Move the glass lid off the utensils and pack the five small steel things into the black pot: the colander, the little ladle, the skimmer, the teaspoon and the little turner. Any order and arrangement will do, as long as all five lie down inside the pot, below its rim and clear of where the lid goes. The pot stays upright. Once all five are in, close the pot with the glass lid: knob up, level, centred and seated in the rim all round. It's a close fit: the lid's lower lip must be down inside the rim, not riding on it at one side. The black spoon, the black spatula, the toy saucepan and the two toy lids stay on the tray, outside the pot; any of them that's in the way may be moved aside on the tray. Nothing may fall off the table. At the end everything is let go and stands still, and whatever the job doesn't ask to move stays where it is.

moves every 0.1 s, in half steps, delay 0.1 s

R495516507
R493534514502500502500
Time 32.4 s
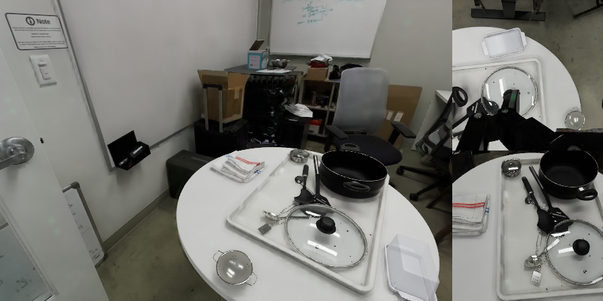C528 R599522348504598480434488426088e687433285

R484572530506502501500
R476606542511502502500
R473642555513502501500
R471662564514500499500
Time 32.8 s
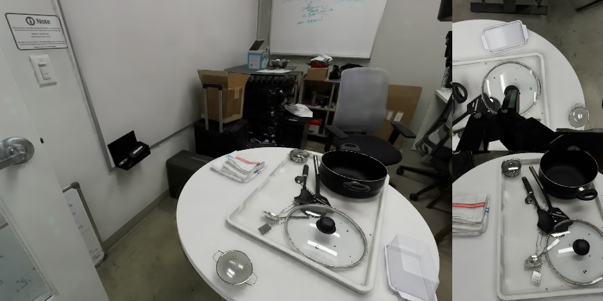C528 R597528351502598482433488426088e684433287

R468672568514500499500
R466674571515500501500
R465674571515500501500
R465672571516500500500
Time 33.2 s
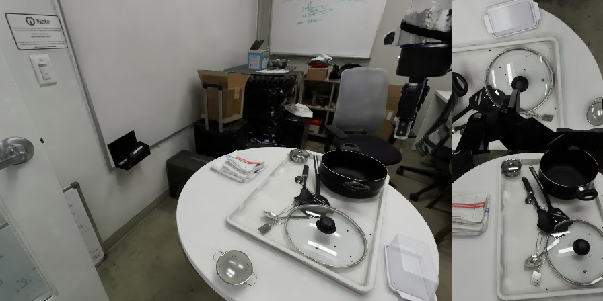C528 R592552360501599489433493426088e673435297

R463670572516502500500
R461670572516502500500
R459668575515504501500
R456668579515504501500
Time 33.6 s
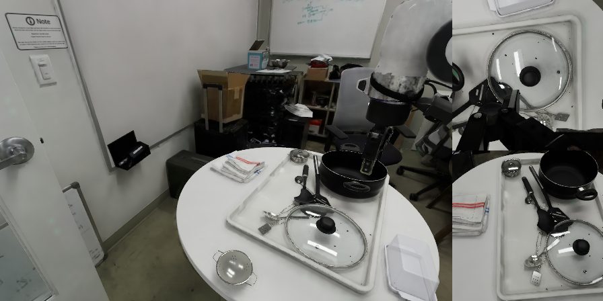C528 R586580370500600497433498426088e656442311

R457662575513504501500
R462656568513502501500
R468634550510502500500
R474614539508502500500
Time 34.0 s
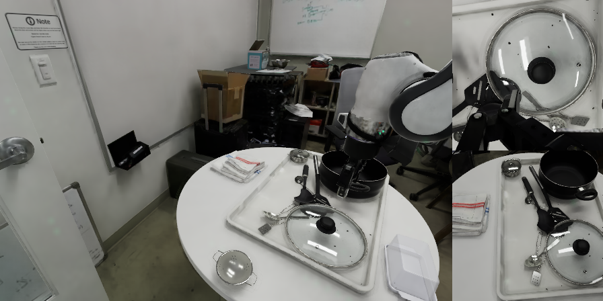C528 R582604379499600503432501427088e643455324

R479580527
R484554520
R489526517
R490508512
